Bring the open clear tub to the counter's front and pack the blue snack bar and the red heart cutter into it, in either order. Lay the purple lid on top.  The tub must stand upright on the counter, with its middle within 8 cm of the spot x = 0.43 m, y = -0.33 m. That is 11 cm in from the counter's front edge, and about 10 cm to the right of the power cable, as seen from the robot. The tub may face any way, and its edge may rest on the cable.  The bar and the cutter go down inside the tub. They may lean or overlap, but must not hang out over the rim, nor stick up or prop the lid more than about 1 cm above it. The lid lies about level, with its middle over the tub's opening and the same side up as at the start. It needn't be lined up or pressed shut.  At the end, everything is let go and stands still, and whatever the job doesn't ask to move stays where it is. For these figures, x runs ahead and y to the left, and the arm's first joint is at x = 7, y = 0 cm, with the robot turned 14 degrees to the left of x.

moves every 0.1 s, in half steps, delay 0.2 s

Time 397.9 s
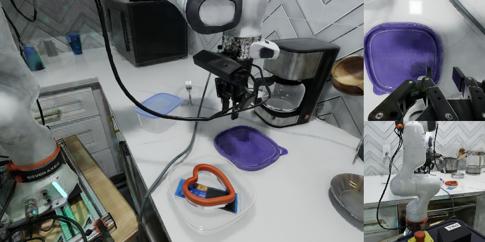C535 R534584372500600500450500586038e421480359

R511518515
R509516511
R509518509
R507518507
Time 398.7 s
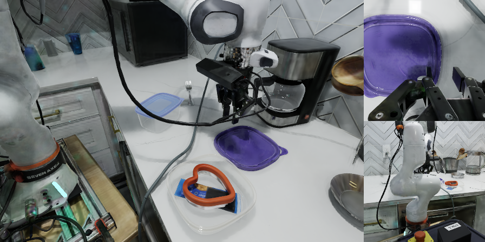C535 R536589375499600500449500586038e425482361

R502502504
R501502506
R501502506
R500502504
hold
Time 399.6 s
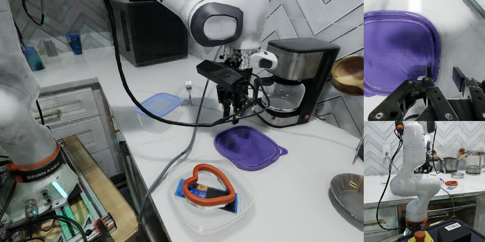C535 R537591376500600500449500586038e425482361

hold
hold
hold
R500516498
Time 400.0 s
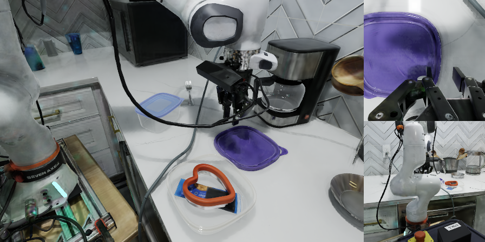C535 R537591376500600500450500586038e425482361

R500530498
R500536496
R500538498
R502534498
R502528500
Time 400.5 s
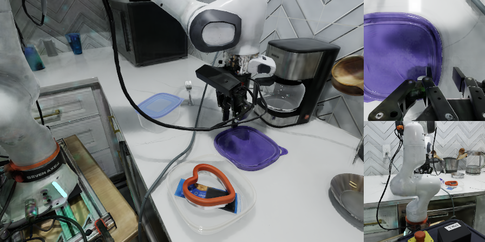C535 R536594375500600500450500587038e426483361

R502524500
R502518500
R502516500
R504514500
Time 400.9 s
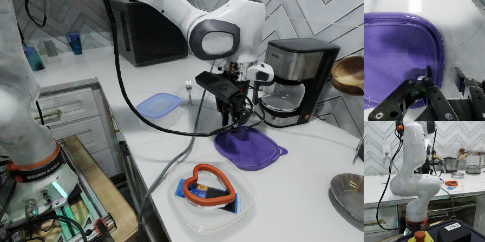C535 R536598375500600500450500587038e428483362

R504516500
R504516500
R502512500
R502508500
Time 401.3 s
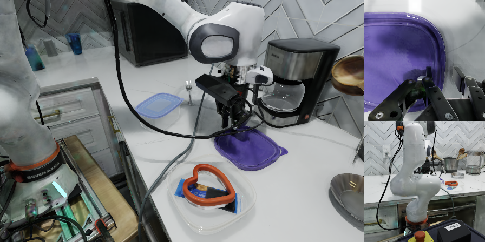C535 R536600375500600500450500587038e428484362

R502506502
R502506502
R502506500
R502506500
R502506500
R502506500
R502506500500498502462
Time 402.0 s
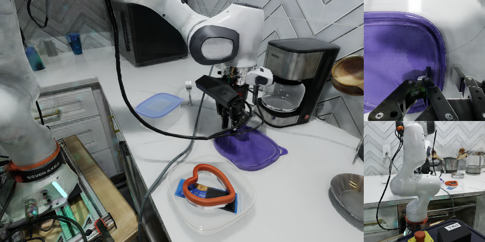C535 R536601375500600500451500587038e429484362

R502506500500498502462
R500506500500500502465
R498508504500500502475
R496508500498500502485
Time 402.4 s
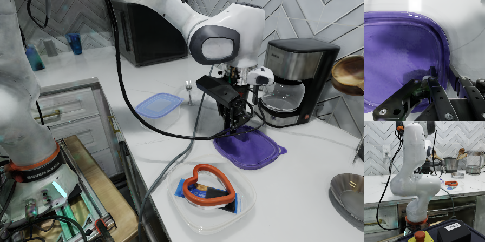C535 R537601375501600500450500586020e429484362

R496508498498500502488
R496508498498500502488
R496508498498500502488
R496508498
R496508498
R496508498
R496508498
R496490498
R496470498
R496444498
R494416495
R487394485498502502490
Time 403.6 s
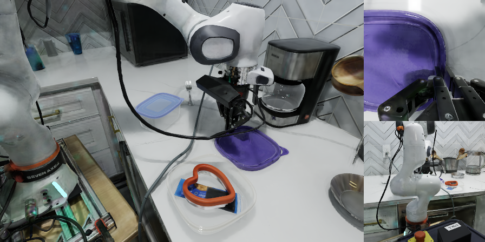C535 R537600375501600501450500586011e429484362

R476380474
R460386452498506502490
R448396435496506502490
R437418420496506500490
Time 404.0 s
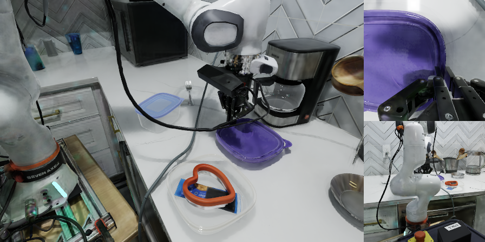C535 R537592375500600502450499586011e426482361

R428438411494504499490
R420456409494504501490
R416466408494502501490
R414470408494502501490
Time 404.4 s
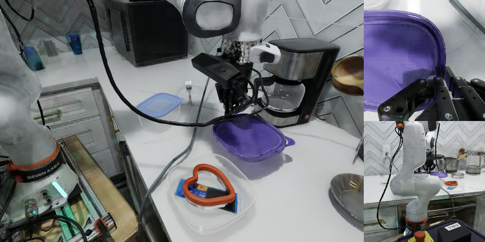C535 R532583367500600503453498588011e418479357

R416470410
R418470410494502499490
R417472412
R419474413496502498490
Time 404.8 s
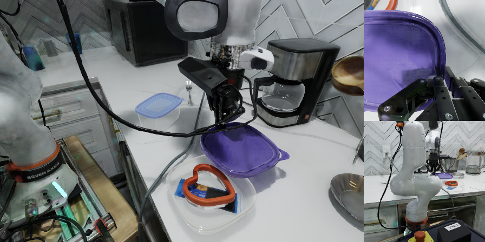C535 R524583355499600502454498589011e411477354

R419478414
R437478436
R443482443496502496490
R450486447494502495490
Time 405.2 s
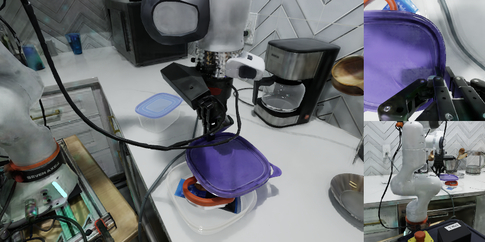C535 R515583344498600502456497590011e404475351

R458488452494502495490
R462494454494500495490
R465496461494498495490
R469498463494498495490
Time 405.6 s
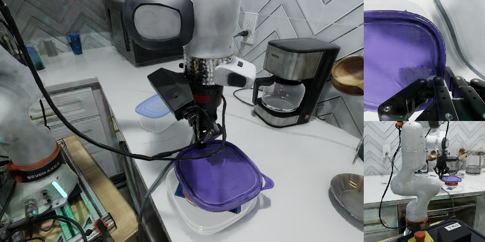C535 R509583338498600502457497590011e399475349

R475494470494498495490
R480494474494500495490
R484496478494500495490
R485492483494498495490
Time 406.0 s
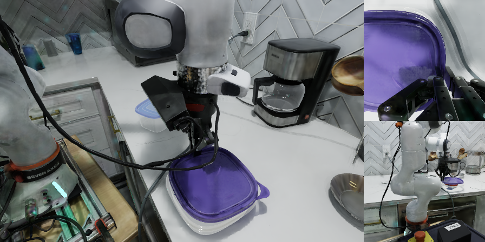C535 R507586335498600502457497590011e398475348

R487492483496498496490
R487492483496498496490
R487496483
R487498485
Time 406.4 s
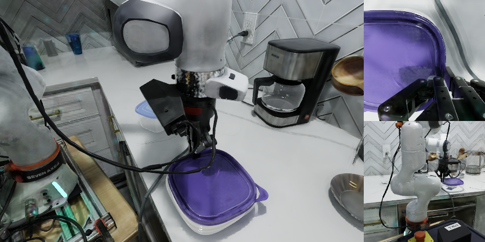C535 R506587334499600502457498590011e398475348

R487496487
R487494487
R487492487
R487492487
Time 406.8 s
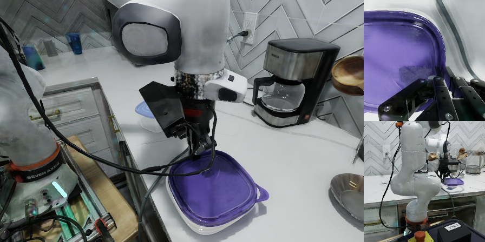C535 R506588334499600502457498590011e398475348

R487492489
R491492493
R494492497
R500492502
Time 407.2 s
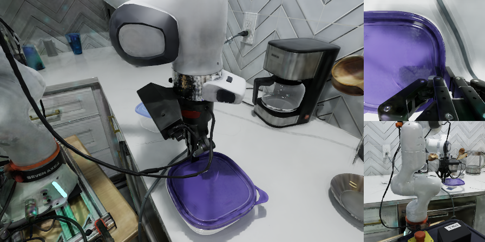C535 R505588332499600501457499590011e397475348

R504492504
R504496504
R504498502
hold
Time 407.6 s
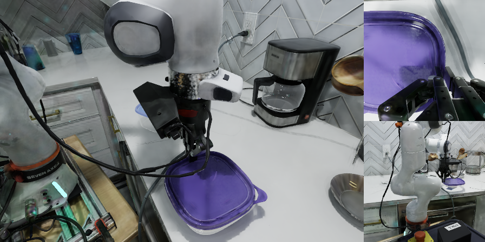C535 R504587332500600501456500590011e395475347

hold
hold
R502500498498502500524
R502500500498502500524
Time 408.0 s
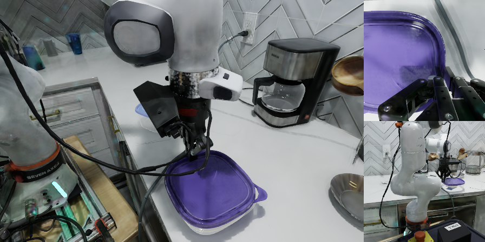C535 R504587333500600501456500590011e395475347

R502500500500500500524
R502500500500500500516
R502500500500500500506
hold
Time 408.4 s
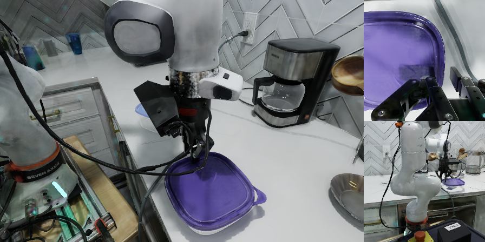C535 R505587332500600500457500590032e395475347

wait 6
R502484500
R502468500
R500446500
R494426501
R488414503
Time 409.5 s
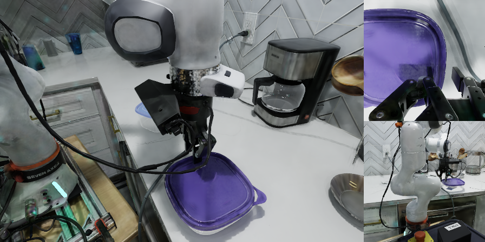C535 R506585332502600500457501590035e394475347

R486408503
R484418503
R484430503
R484456503499500506500
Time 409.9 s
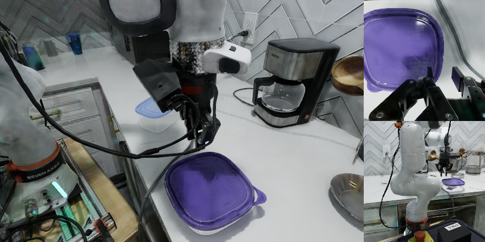C535 R507574332502600500457501590035e391475347

R486476503499500506500
R486490503499500506500
R486496503499500506500
R486496503499500506500
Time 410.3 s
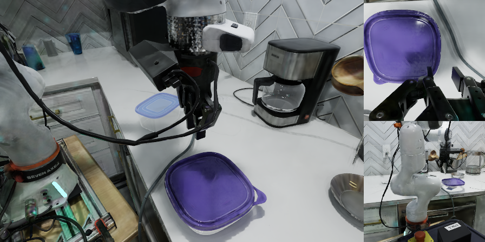C535 R507568332503600501457501590035e388475346

R486496503499500506500
R490494503
R494494501
R496496500
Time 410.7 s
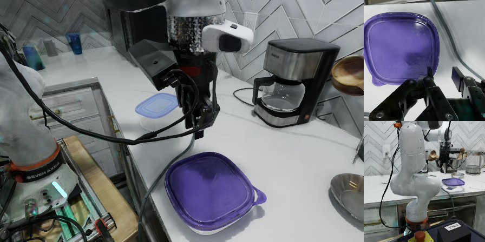C535 R505568332501600501457500590035e388475347

hold
hold
hold
hold
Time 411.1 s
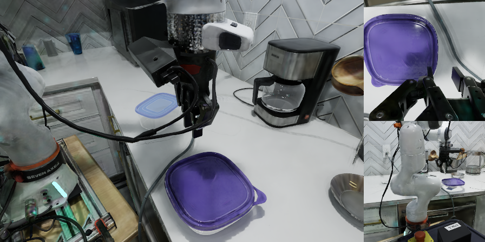C535 R505567333500600500457500590035e388475347

hold
hold
hold
hold
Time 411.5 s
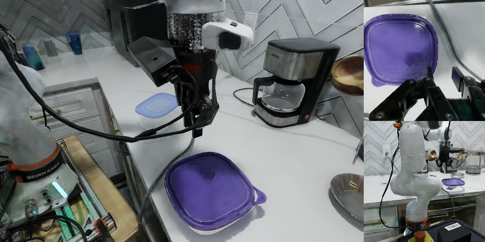C535 R505567333500600500457500590035e388475347

hold
hold
hold
hold
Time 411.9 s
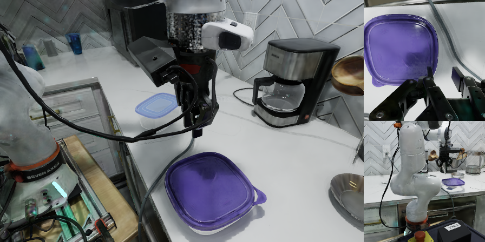C535 R505567332500600500457500590035e388475347

hold
hold
hold
hold
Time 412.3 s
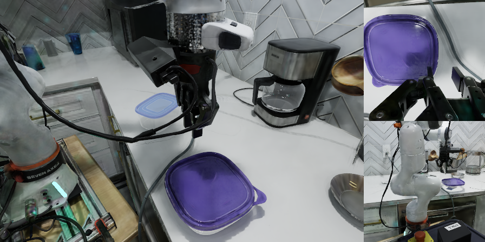C535 R505567332500600500457500590035e388475347

done
